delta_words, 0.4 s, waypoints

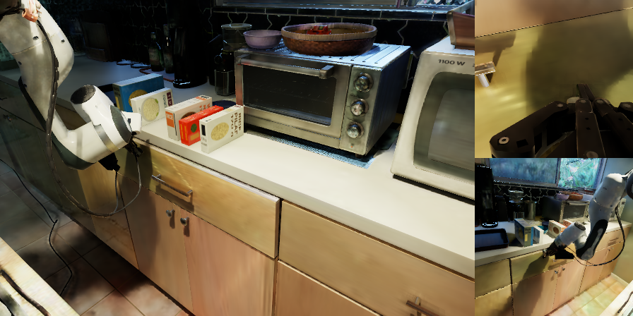R -362 514 962, 10 82 57, -73 -33 60, 1. Camera 673, -1 49 87, 100 3 0

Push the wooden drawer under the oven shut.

R right 10 up 5 away 16 tipaway 1 tipright 1 open 1
